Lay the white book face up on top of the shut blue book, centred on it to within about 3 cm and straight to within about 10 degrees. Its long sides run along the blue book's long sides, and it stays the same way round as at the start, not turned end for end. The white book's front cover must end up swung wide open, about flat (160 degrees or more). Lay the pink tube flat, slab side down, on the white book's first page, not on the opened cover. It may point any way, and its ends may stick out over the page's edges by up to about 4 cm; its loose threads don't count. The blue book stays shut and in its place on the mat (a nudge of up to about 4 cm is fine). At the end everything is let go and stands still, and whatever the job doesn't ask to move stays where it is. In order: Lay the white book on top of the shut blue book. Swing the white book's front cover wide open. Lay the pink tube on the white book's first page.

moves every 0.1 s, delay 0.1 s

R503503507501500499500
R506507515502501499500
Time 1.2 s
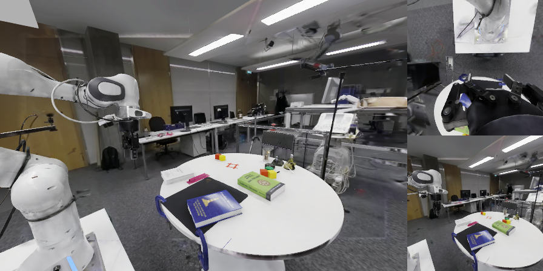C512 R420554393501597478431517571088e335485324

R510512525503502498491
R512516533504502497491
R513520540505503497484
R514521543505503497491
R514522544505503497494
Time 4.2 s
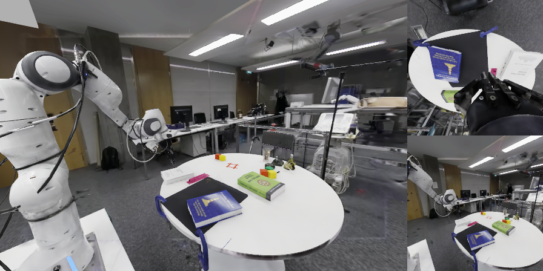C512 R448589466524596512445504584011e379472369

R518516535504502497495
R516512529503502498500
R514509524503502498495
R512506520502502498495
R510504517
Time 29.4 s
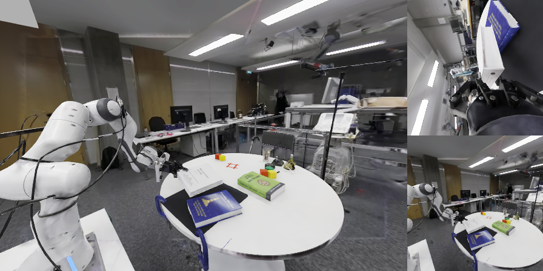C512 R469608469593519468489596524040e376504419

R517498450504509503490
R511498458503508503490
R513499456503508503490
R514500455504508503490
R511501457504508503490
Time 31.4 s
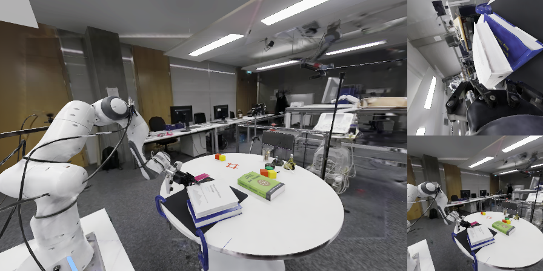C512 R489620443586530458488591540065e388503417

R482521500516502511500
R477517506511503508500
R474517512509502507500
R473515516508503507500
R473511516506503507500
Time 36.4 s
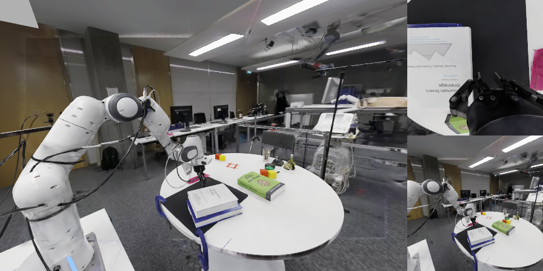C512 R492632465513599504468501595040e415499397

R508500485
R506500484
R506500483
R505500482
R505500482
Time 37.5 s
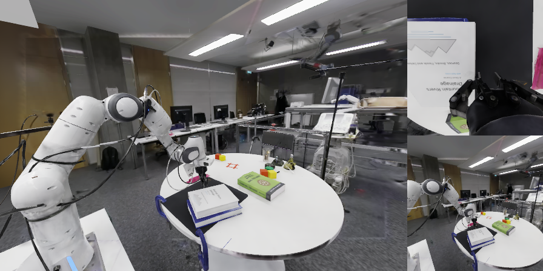C512 R495632463513599505467499594040e417499395

R496472501
R497452499
R496435497
R494433483504501502500
R490438469509502504500
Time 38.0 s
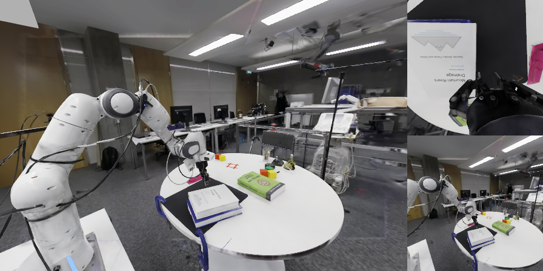C512 R497621462513599506467499594040e414494392

R485460457514503506500
R482479451516503507500
R482491458515502505500
R483498462515502504500
R483499465516502504500
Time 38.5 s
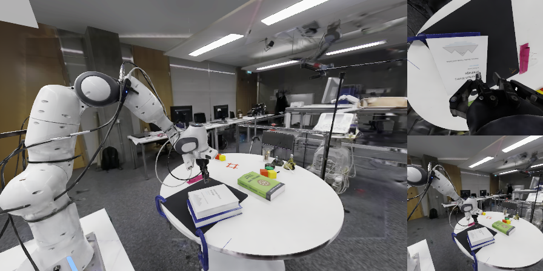C512 R496609446507597522473481594040e409484377

R485497471515502504500
R487495467516502504500
R489494466517503504500
R489493470515502503500
R489493469516502504500
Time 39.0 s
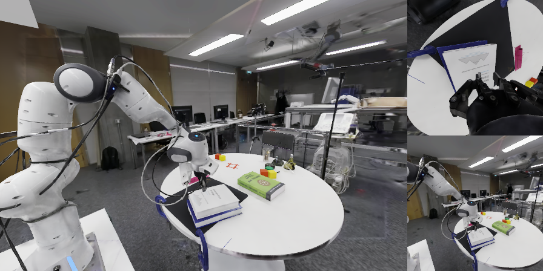C512 R493611430503591541480460590040e407480368

R489492469517502505500
R489491474516502505500
R491491471517502505500
R491491469518502505500
R493491472517502504500
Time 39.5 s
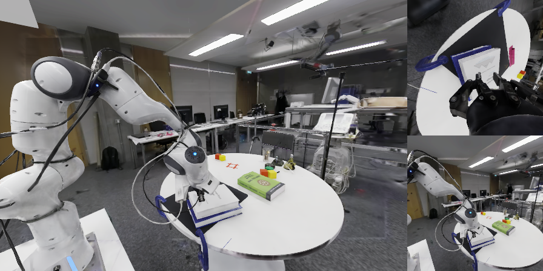C512 R490612414500582557487443581040e407479361

R494492472517502504500
R495492475516502504500
R496493480514502504500
R498494485512501503500
R500496490510501503500
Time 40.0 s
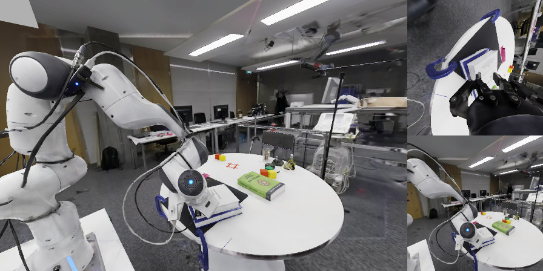C512 R487611400498570571494429570040e407479354

R501497494509500503500
R502498496508500502500
R503498498507500502500
R505498498506500502500
R505498498506500502500
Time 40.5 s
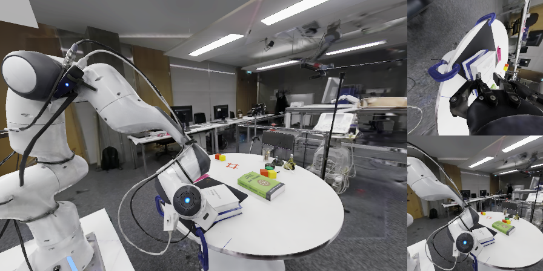C512 R486611395498564577497423564040e409480351

R506498498506500502500
R507498499506500501500
R507498502505500501500
R508497505504499501500
R508497507503499501500
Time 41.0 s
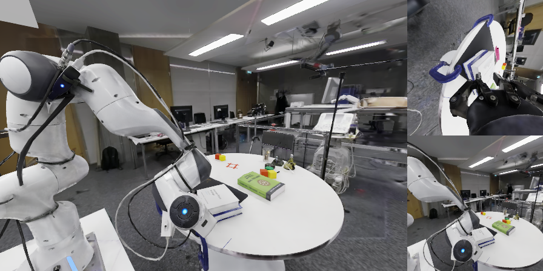C512 R485611392498561579499421561040e410480349

R509497507
R509497507
R508498506
R506500504
R503501503
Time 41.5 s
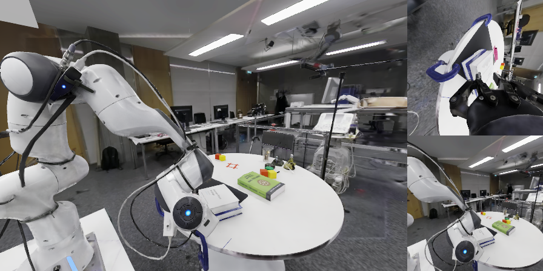C512 R486610393498559581498419559040e411481349

R501501502
hold
hold
R499498500
R499498499
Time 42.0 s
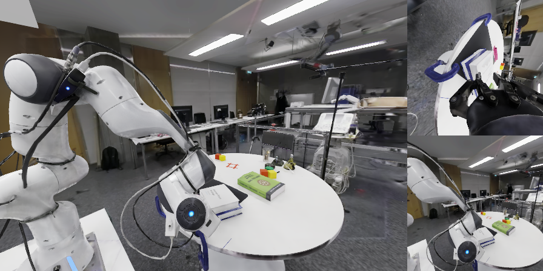C512 R487611394497558581498419558040e412482349

R499498499
R499498499
R499498500
R499498500
R499498500
R498510505
R497522511
R496534515
R495545517
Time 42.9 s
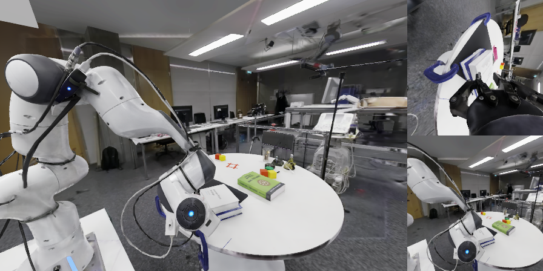C512 R487612395497558581500419558040e413482349

R496545516
R497540515
R500530513
R503521512499500497500
R505514511499500497500
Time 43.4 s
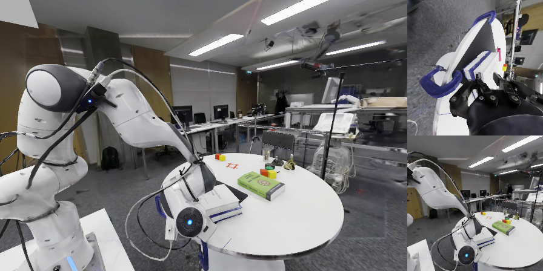C512 R484622401496558581501419558040e419486351

R505511510498500497500
R504510509498499497500
R503510510498499498500
R503509509
R503509509
